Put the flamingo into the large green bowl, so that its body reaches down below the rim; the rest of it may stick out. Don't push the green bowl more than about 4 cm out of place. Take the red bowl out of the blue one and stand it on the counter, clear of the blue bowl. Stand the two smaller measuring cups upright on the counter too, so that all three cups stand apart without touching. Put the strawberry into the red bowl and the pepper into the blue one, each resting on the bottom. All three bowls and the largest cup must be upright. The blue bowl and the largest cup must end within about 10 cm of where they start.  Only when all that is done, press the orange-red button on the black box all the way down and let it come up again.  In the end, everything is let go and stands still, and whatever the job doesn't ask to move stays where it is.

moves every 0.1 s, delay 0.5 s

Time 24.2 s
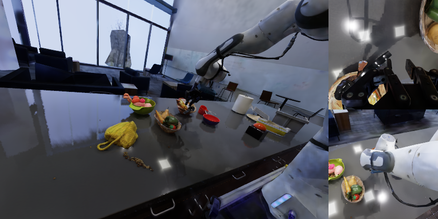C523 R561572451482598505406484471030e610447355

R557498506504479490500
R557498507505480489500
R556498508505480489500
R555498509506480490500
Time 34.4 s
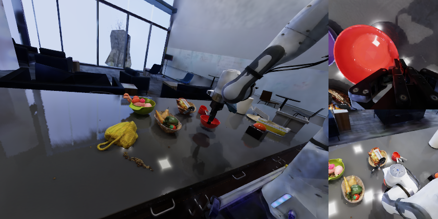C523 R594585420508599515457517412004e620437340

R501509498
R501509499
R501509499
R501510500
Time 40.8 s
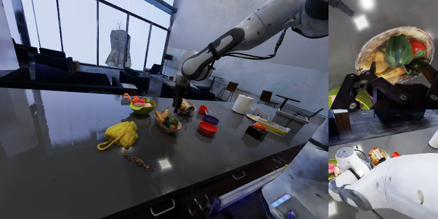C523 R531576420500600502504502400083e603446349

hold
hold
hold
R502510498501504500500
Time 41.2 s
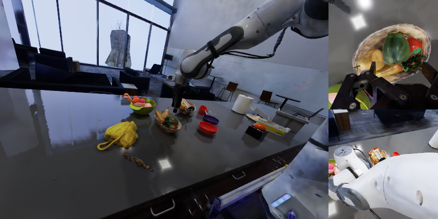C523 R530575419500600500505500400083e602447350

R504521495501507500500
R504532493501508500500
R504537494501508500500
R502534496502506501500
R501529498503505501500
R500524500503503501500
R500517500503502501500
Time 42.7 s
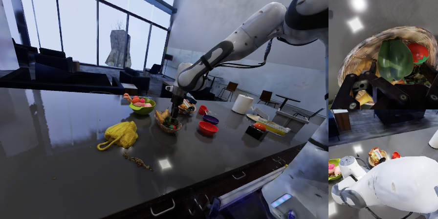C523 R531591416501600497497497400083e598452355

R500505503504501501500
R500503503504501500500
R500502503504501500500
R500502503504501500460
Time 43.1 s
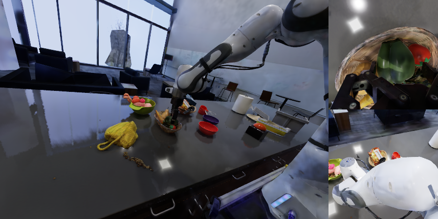C523 R531594416501600497497497400083e597453356

R501502501503501500460
R501502500502501500460
R502501498501501500460
R502500499500500500460
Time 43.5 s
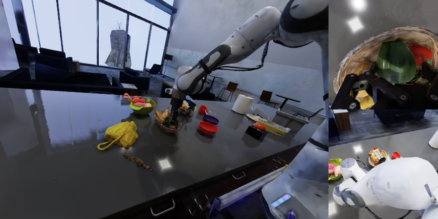C523 R531595416500600497497497400083e596454357

R502500499500500500460
R502499499500500500460
R502499500
R501498500
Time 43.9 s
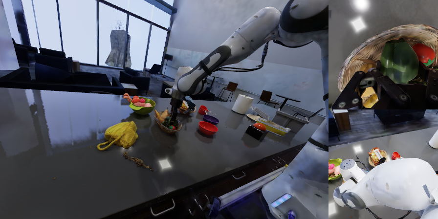C523 R531595417500600500496500400065e596454357

R501498500
R501498500
R501498500
R501498500
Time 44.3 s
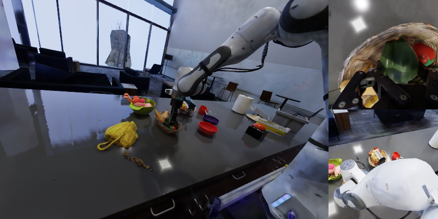C523 R531596417500600500496500400065e596454357

R501498500
R501498500
R501498500
R501498500
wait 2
R500487499
R499475499
R500456499
R501440497
R508431499
R515429501
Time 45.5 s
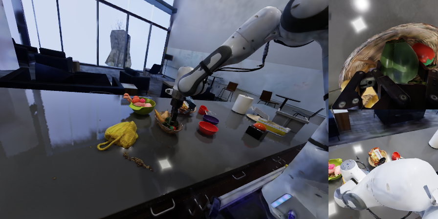C523 R531595417500600500496500400065e597453356

R526443506497501500490
R534459510496501500490
R539479513496501500490
R541492515496500500490
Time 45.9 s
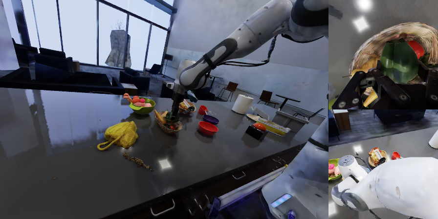C523 R531584419500600503496503400065e600449352

R540499516496500500490
R539501517496500501490
R538501517496500501490
R537500518497499501490
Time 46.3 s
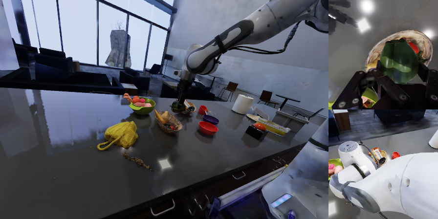C523 R538567423500600504494504400065e607442345

R537499519497499501490
R536498519497499502490
R536498519497500502490
R536498520497500502490
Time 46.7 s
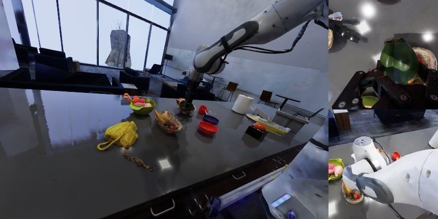C523 R552566429501600503493503400065e611441345

R536499520497500502490
R536499520497499502490
R535499521498499502490
R534499522498499502490
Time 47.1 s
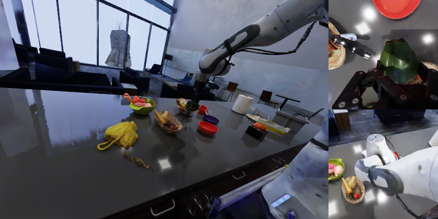C523 R564566436502600502492502400065e614441346

R534499524498500502490
R533499526498500502490
R532499528498500502490
R532500529497500502490
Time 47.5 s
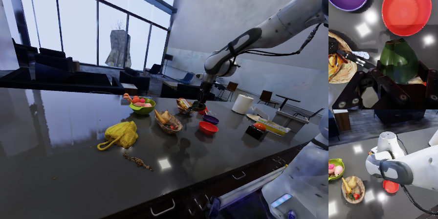C523 R578566443502600502491502400065e617441347

R532502530497499502490
R532504531496499502490
R532507532496499502490
R532510533496500502490
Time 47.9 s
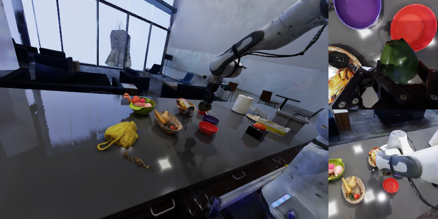C523 R591565448502600503490503401065e620441348

R530515533497500502490
R529519532497500503490
R517518525497499503490
R513520523497499503490
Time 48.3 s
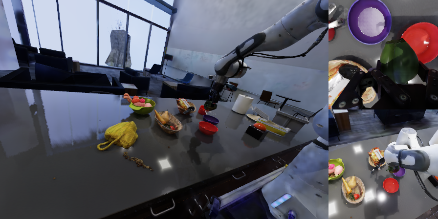C523 R603564455502600503490503401065e623442351

R510520522497499502490
R508520522498499502490
R507519520498499503490
R505518519498499503490
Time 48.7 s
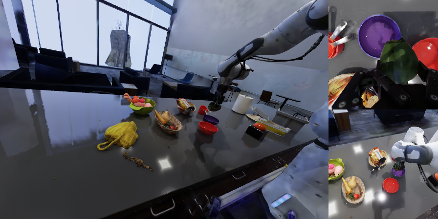C523 R615566461502600503488503401065e624444355

R503517518499499503490
R501515517
R500514517
R500514517
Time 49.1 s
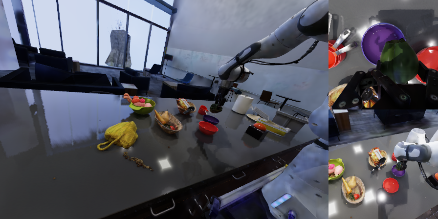C523 R620571464503600501488502401065e625447360

R500514517
R500515517
R499513516
R497511515
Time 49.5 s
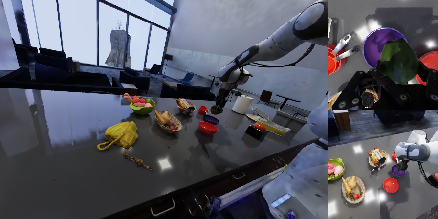C523 R623574465502600500488500401065e626449362

R496509514
R495507514
R495507514
R496506512
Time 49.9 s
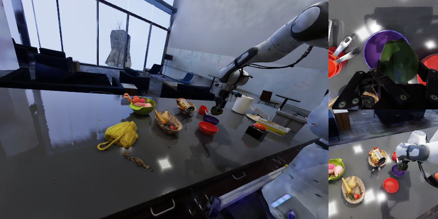C523 R625576466502600500488500401065e626450364

R497506508
R498504505
R499501501
hold
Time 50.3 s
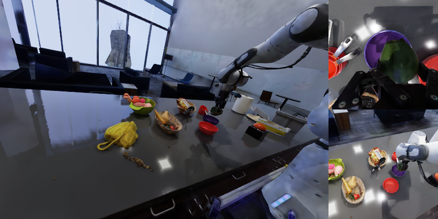C523 R625577467502600500488500401065e626451365

R499497498
R500497498
R500497497
R500498497
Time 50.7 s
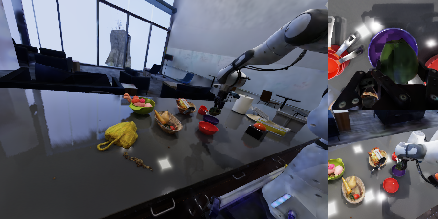C523 R624579470500600500489500401065e626453367

R499498497
R499498497
R499498497
R500498497
R500498497
R500498497
R500499496
R500500496
R501500496
R501500497
R501500498
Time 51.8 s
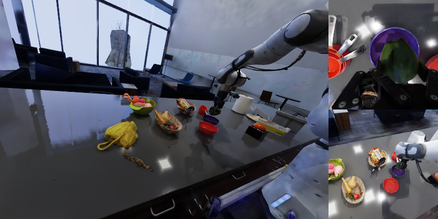C523 R624578471500600501489501401065e626453368

hold
hold
hold
hold
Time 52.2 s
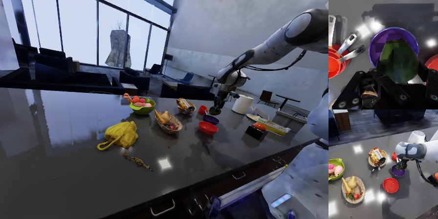C523 R624578470500600500489500401065e626453367

R500510501
R501520502
R501530502
R501536505
R501536508
R500533510
R500528511
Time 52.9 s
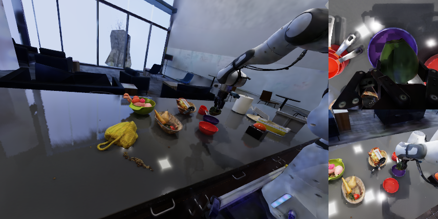C523 R624578469500600500489500401064e626453367

R499524511
R499520512
R499516512
R499515512
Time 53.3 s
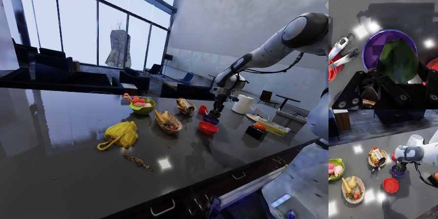C523 R624586468500600498489498401064e626455370

R499516512
R499517512
R499517512
R499515512
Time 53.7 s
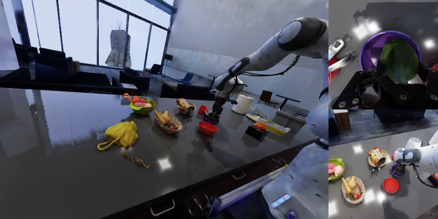C523 R624591467500600498489498401064e626457372

R499512512
R499510513502500500520
R499508513502500500520
R499507512502500500520
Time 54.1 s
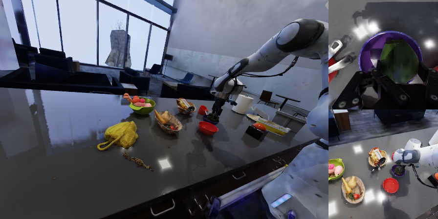C523 R624593467500600498489498401064e626458373

R499506509502500500513
R500504506
R500502502
hold
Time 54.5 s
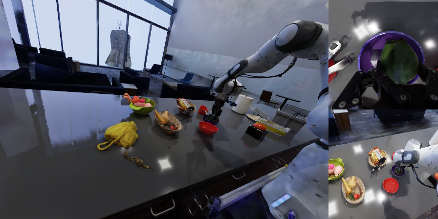C523 R624594468500600499489499401071e626460374

hold
R500498499
R500498498
R500498498
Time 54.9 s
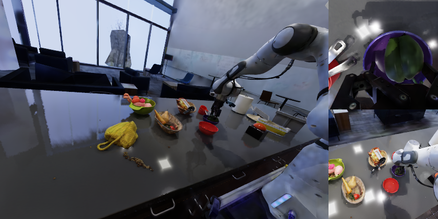C523 R624596470500600500489500401084e626461375

R500498498
R500498498
R500498498
R500498498
R500498498
R500498498
R500498498
R500499498
R500499498
R500499498
R500500498
R500500497
R500500497
R500500498
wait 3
R501488500
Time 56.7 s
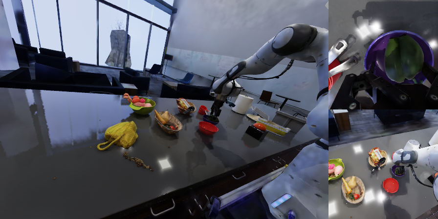C523 R624596471500600501489501401084e626461375

R501477500
R498459497499499500500
R495445493498498500500
R485448485498497500500
R476456478498496500500
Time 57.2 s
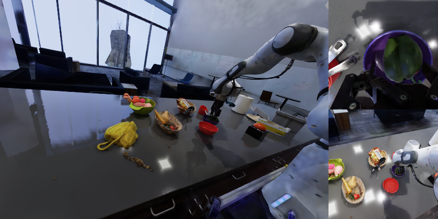C523 R624596470500600501489501401084e626461375

R469474470498496499500
R465489467498496499500
R464498466498497498500
R465501468499498498500
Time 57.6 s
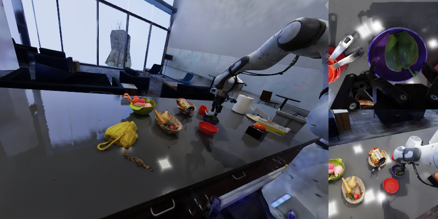C523 R623586471500600502490501401084e626457371

R466500471500498498475
R467499474501498498475
R467499475502499498477
R467499476502499498487
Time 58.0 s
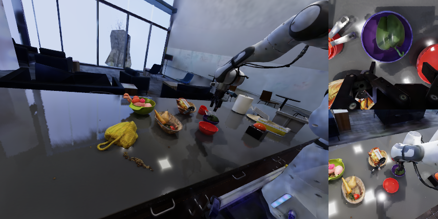C523 R613577465498600501495501400084e624450363

R466499476502499498500
R466498476502498497500
R466498477502498497500
R466498477503498498500
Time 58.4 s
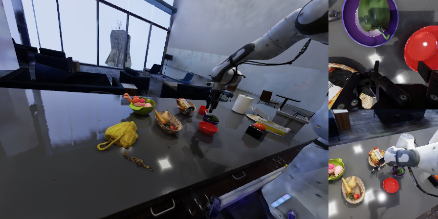C523 R601577455498600498499498400067e621447359

R466498478503499498500
R466499478503499498500
R466499478502499498500
R465499478502498498500
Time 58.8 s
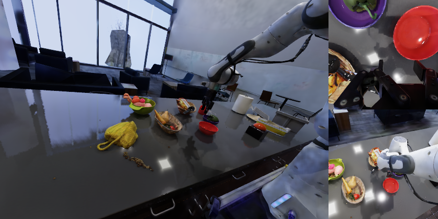C523 R590577447498600498502498400058e619445355

R465498479503498498500
R465498479503498499500
R464498479503499499500
R464498479503499499500
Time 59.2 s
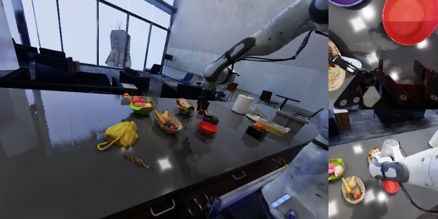C523 R578577439499600498505498400058e616443352

R464499480503499498500
R464499480503498498500
R463499480503498499500
R463499481502498499500
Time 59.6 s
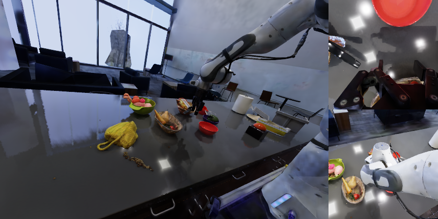C523 R567577431499600498508498400058e614442349

R463499481
R464500482503499499500
R473500490
R475502492
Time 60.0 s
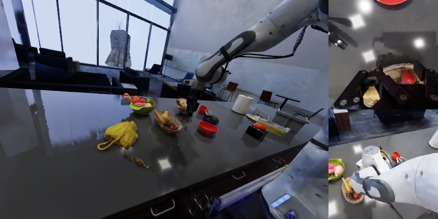C523 R555577423499600498511498401058e611442347

R477503495502500499500
R478504496
R479505498
R481507501
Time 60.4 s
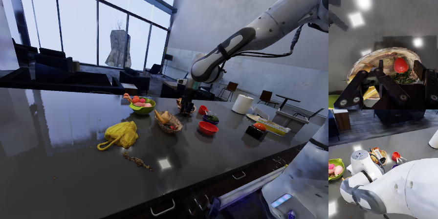C523 R545577415499600498514498401058e608442345

R482509503502500499500
R483510505
R483511506
R483510506
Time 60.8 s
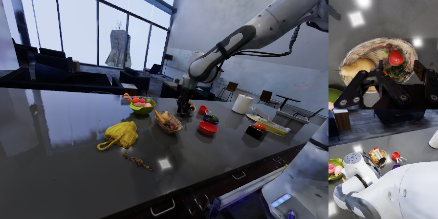C523 R539577410499600498516498401058e607442344

R482510506502500500500
R483509507
R485508508
R487507510
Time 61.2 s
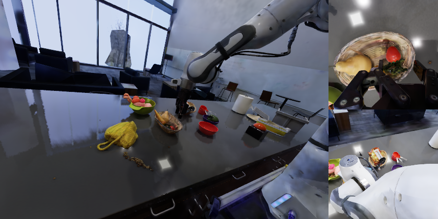C523 R537577408500600498517498401058e606442344

R488506511
R489505511
R489505511
R489505511
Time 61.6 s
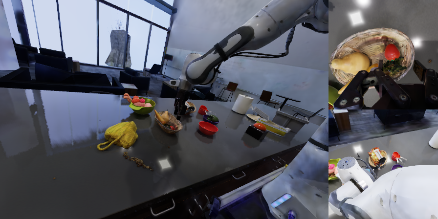C523 R535579406500600498518498402058e605443344

R490505509
R493504506
R497503504
R500500502
R501499501
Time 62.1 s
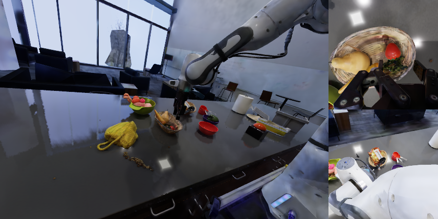C523 R534579407500600499518499402058e604444345

R502498500
R502498499
R502498499
R502498498
